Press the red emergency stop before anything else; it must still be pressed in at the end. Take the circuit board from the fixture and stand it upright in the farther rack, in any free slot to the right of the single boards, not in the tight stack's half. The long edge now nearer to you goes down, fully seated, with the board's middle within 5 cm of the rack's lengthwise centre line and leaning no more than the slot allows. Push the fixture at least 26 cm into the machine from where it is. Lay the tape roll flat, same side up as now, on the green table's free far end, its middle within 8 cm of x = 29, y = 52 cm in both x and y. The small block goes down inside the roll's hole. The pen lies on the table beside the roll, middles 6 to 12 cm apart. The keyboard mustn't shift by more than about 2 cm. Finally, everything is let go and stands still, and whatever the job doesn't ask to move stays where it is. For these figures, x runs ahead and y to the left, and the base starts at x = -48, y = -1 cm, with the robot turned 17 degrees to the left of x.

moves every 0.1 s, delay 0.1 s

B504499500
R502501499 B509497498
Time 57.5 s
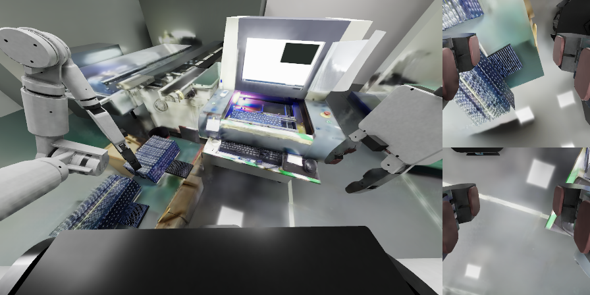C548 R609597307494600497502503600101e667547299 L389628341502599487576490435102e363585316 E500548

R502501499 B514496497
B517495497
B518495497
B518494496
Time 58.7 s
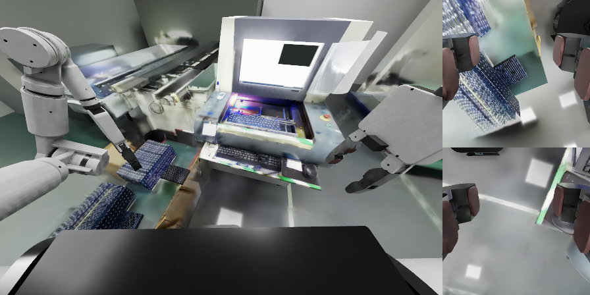C548 R609598308494600497502503600101e667547299 L390628343502599488575490435102e363585318 E500548

B518494496
B518494496
B518494496
B518494496
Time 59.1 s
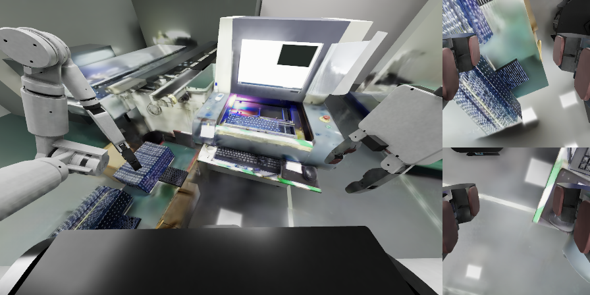C548 R608600307494600497502503600101e667550298 L389631341502599488575490435102e362588315 E500548

B519495496
B519495495
B519495495
B518494496
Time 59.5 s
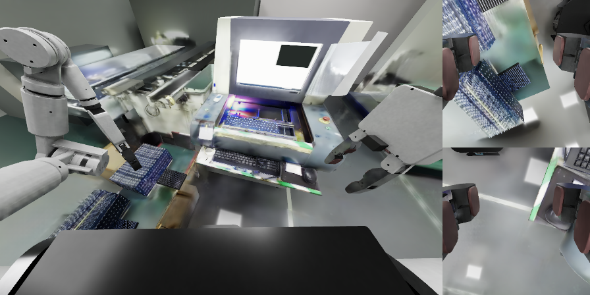C548 R609602308494600497502503600101e667552299 L389633341502599488575490435102e363590315 E500548

B518494496
B518494496
B518494496
B518494496
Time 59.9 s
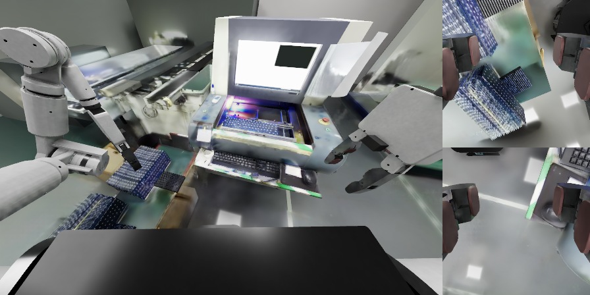C548 R609597308494600497502503600101e668547299 L390628341502599488576490435102e363585315 E500548

B518494496
B518495496
B518495496
B519495495
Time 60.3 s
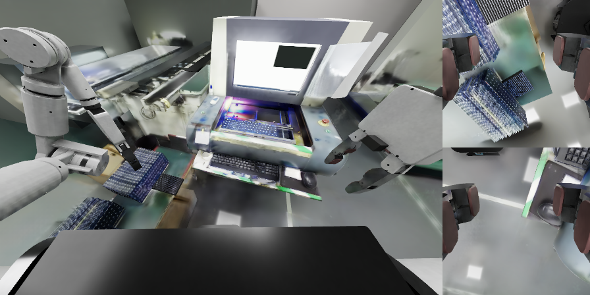C548 R607598308494600497503503600101e665548299 L387629345502599488575490434102e361586319 E500548

B519494495
B519494496
B518494496
B518494496
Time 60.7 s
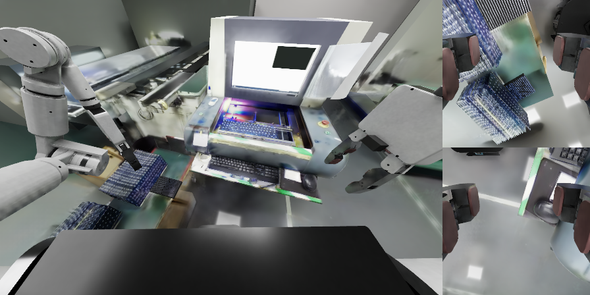C548 R610596307494600497501503600101e668546299 L390627340502599488576490435102e364584314 E500548

B518494496
B518494496
B518494496
B518495496
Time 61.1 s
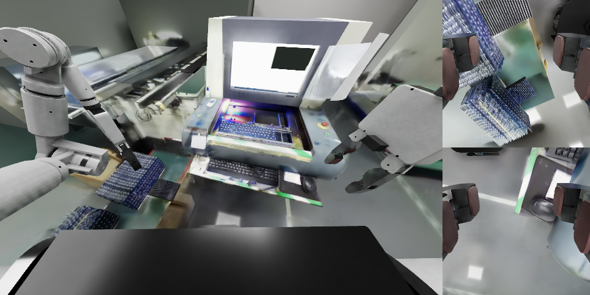C548 R609598307494600497502503600101e667547299 L389628341502599488575490435102e362585315 E500548

B518495496
B519495496
B519494496
B519494495
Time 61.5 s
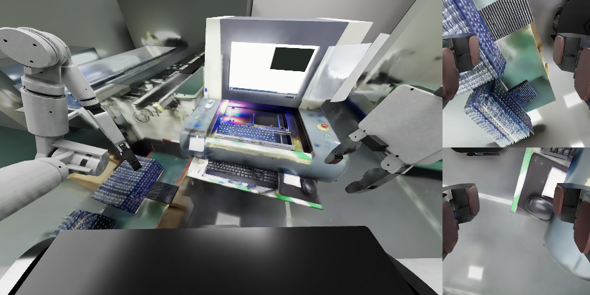C548 R612594305494600497503503600101e670543296 L392624341502599488575490434102e366581316 E500548

B519494496
B518494496
B518494496
B518494496
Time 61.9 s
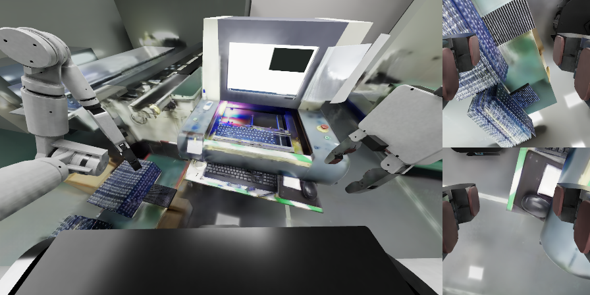C548 R606598307494600497502503600101e665548299 L387629340502599488576490435102e360586315 E500548

B518495495
B514496496
B509497498
hold
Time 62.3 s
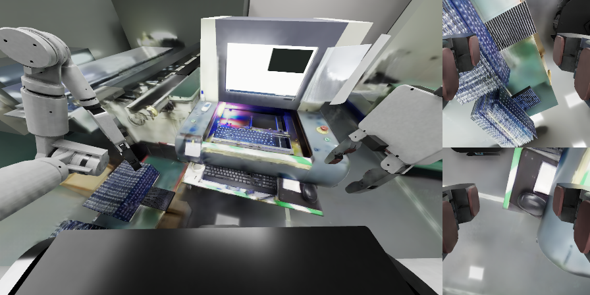C548 R606597305494600497502503600101e665547296 L387628339502599488575490435102e360585313 E500548

hold
hold
hold
R506499511501508501470
R512498522503516502470
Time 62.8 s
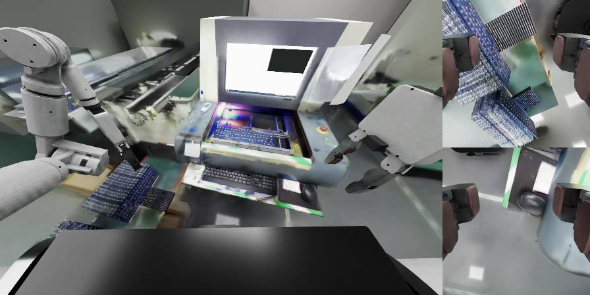C548 R607595309494600498503502600087e666545299 L387626340502599488576490436102e360583314 E500548

R513498524503518502500
R513498524503518502500
R514498524503518502505e513494482
R514498524502518502500e512493482
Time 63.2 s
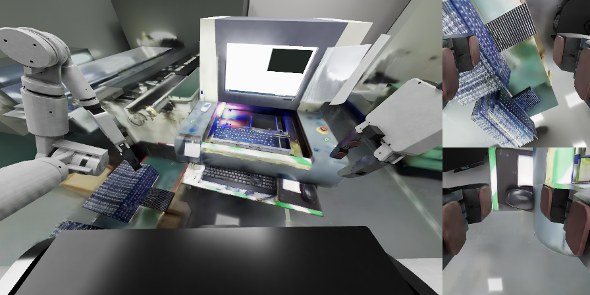C548 R612594320491599504529498596072e670545294 L387626340502599488576490436102e360583314 E500548

R515498524502518502500
R514498524503518502500
R514498524503518501505
R514498524503517501500
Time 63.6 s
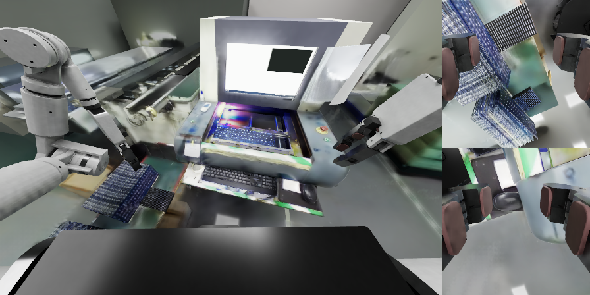C548 R618593330490599511555496584072e674544288 L387626340502599488576490436102e360583314 E500548

R513498524503517502500
R513498525503518502500
R514498525503518502500
R514498524503517502500
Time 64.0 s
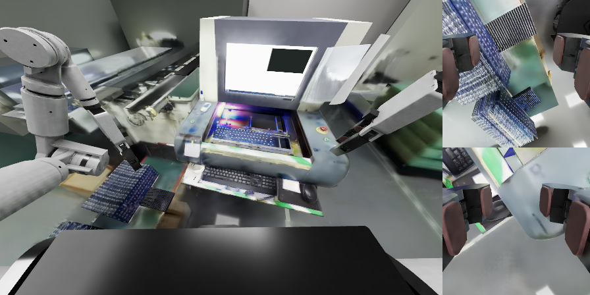C548 R624592342491598518575495565071e675544287 L387626340502599488576490436102e360583314 E500548

R513498524503517502500
R513498524503517502500
R513498524503518502500
R513498524503518502505
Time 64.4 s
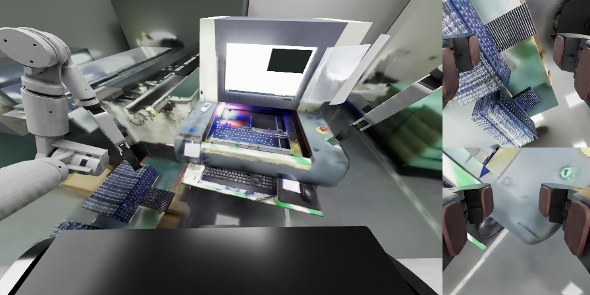C548 R630592352494597525591495542070e676544287 L387626340502599488576490436102e360583314 E500548

R514498524503517502500
R513498525503517502500
R512498525502517502500
R512499524502517502505
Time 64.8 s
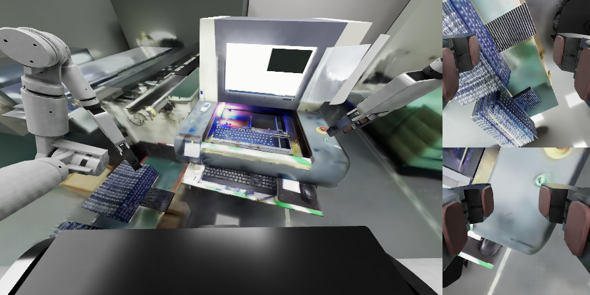C548 R636591363499595530599497515069e675544288 L387626340502599488576490436102e360583314 E500548

R513499527503517502500
R514500529503517502500
R515507536502513501500
R516512543501509501500
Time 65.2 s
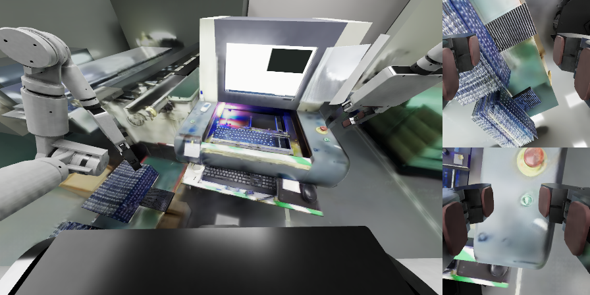C548 R642591377504594534599500489069e672543292 L387626340502599488576490436102e360583314 E500548

R514516541501505501500
R512517538
R507510520
R500503503
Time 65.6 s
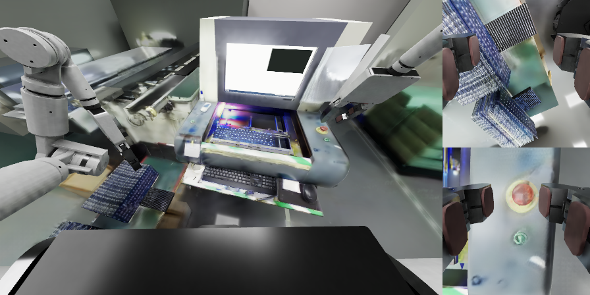C548 R648597394505594535598501483068e667545297 L387626340502599488576490436102e360583314 E500548

R499500500500500500505
hold
hold
hold
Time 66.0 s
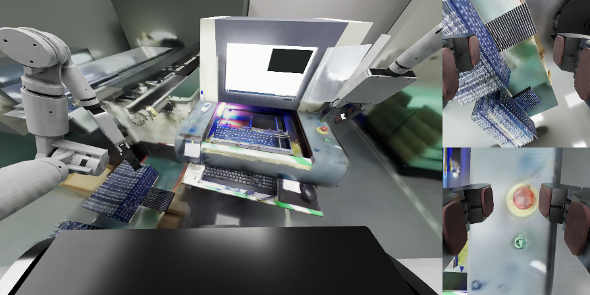C548 R648597394505594535598501483068e667545298 L387626340502599488576490436102e360583314 E500548

R500500500500500500505
hold
hold
hold
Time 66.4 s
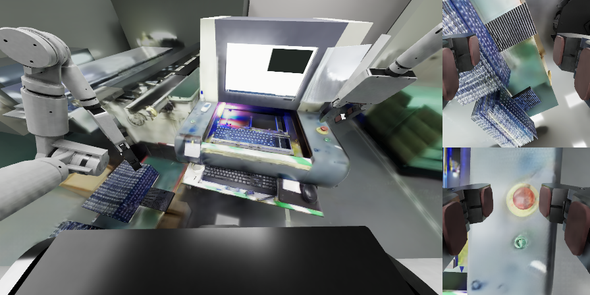C548 R648597394505594535598501483068e667545298 L387626340502599488576490436102e360583314 E500548

hold
hold
hold
hold
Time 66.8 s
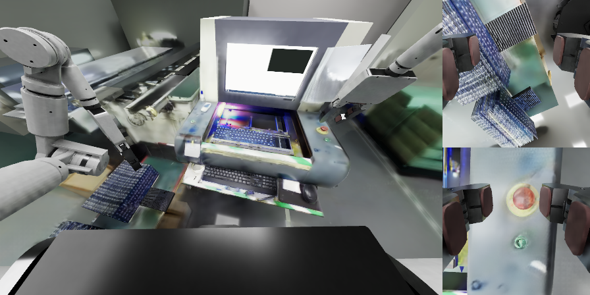C548 R648597394505594535598501483069e667545298 L387626340502599488576490436102e360583314 E500548

hold
hold
hold
hold
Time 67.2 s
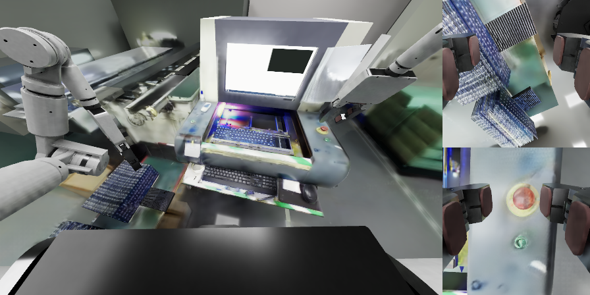C548 R648597394505594535598501483069e667545298 L387626340502599488576490436102e360583314 E500548

hold
R500500500500500500505
hold
hold
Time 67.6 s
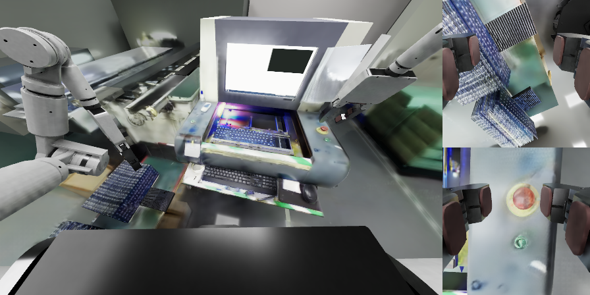C548 R648597394505594535598501483070e667545298 L387626340502599488576490436102e360583314 E500548

hold
hold
hold
hold
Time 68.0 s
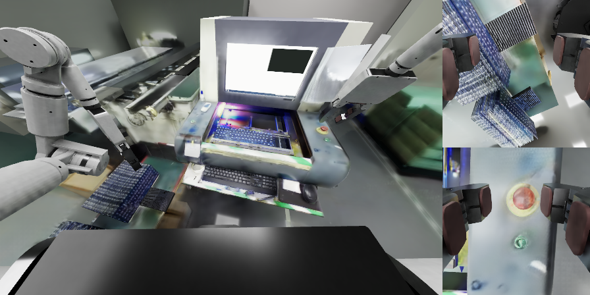C548 R648597394505594535598501483071e667545298 L387626340502599488576490436102e360583314 E500548

hold
hold
hold
hold
